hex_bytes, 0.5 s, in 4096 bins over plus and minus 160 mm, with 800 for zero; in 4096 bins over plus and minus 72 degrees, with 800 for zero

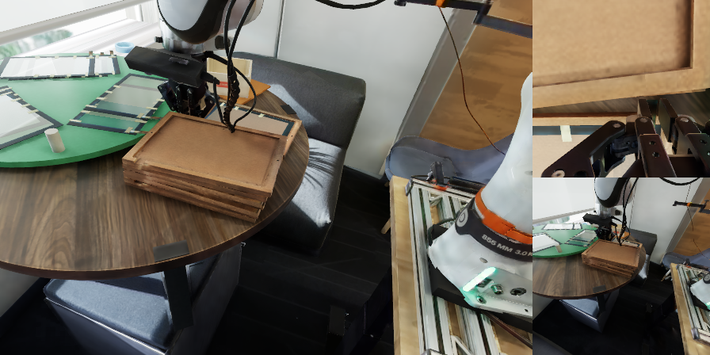R -128 365 586, 0 100 0, -95 0 32, 16. Camera 391, 8 65 76, 99 -12 0

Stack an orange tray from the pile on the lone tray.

7FD802685800800800BFC
